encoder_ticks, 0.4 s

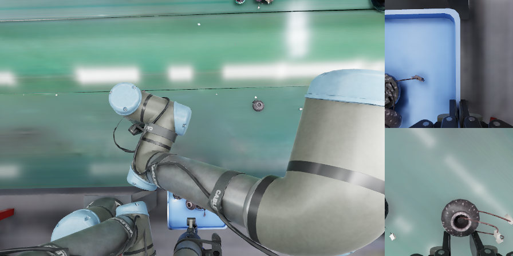R joints -20 -118 -106 -45 89 -156, 328 179 13, -1 -1 -100, -72 70 0, 25. L joints -169 -94 -158 -11 99 12, -40 30 -23, 16 -10 -98, -99 0 -16, 6. Camera 143 16 862, 19 1 -98, -2 -100 -2
1822,706,840,1531,3057,274,25,128,977,245,1920,3170,2183,6

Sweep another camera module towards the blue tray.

1854,777,725,1576,3057,305,24,128,977,245,1920,3170,2183,0
